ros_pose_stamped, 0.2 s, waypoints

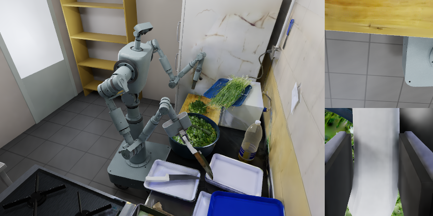R 459 -370 202, 41 9 -91, -76 -52 -39, 24. L 429 411 175, -18 -1 -98, -1 -100 1, 88. Base. Head -17 49. Camera 528 -1262 1045, -19 80 -56, 97 24 0
right_pose: {position: {x: 0.4593, y: -0.3703, z: 0.2016}, orientation: {x: -0.858, y: 0.467, z: -0.160, w: 0.139}}
right_gripper: {position: 0.0244}
left_pose: {position: {x: 0.4286, y: 0.4111, z: 0.1751}, orientation: {x: 0.996, y: -0.007, z: -0.088, w: 0.006}}
left_gripper: {position: 0.0876}
base: {forward: 0.0000, left: 0.0000, turn_left: 0.000}
head: {pan: -0.300, tilt: 0.849}

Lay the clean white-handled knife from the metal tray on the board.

right_pose: {position: {x: 0.4774, y: -0.2664, z: 0.2186}, orientation: {x: -0.897, y: 0.376, z: -0.175, w: 0.154}}
right_gripper: {position: 0.0010}
left_pose: {position: {x: 0.4284, y: 0.4113, z: 0.1751}, orientation: {x: 0.996, y: -0.007, z: -0.088, w: 0.006}}
head: {pan: -0.296, tilt: 0.849}
